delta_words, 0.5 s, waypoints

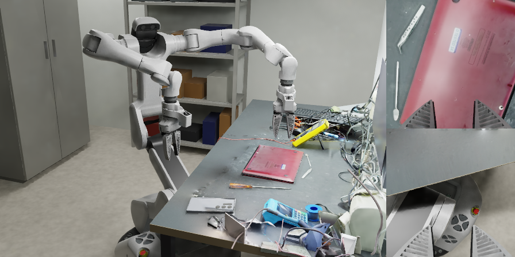R -91 714 1629, 0 100 0, -58 0 -82, 52. L 415 679 1775, 0 100 0, -100 0 4, 53. Base. Camera 810, 0 34 94, 100 0 0

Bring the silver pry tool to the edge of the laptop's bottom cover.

R right 0 tipaway 0 open 1 L right 0 tipaway 0 close 1 B522508479
